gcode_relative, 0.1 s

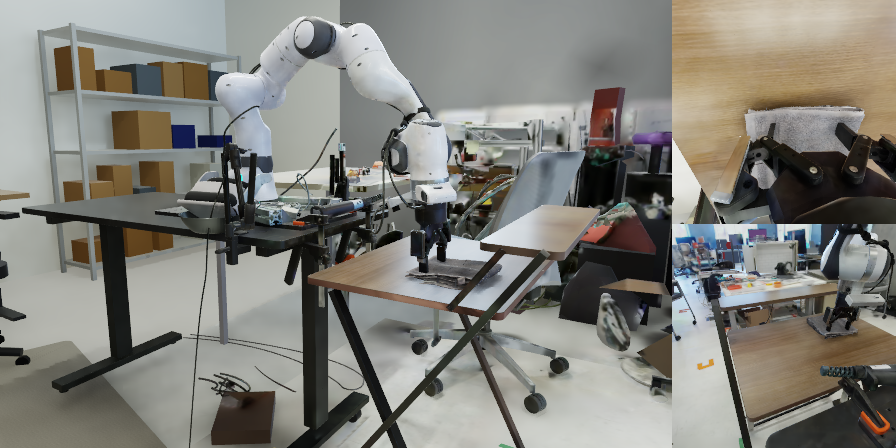R 661 -85 13, 4 9 -100, 3 100 9, 89. Camera 1121 -1170 320, -56 81 -17, 82 57 0

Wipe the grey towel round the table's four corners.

G91 G1 X0.0 Y14.7 Z0.3 A0.1 B-0.2 C0.1 S88.8
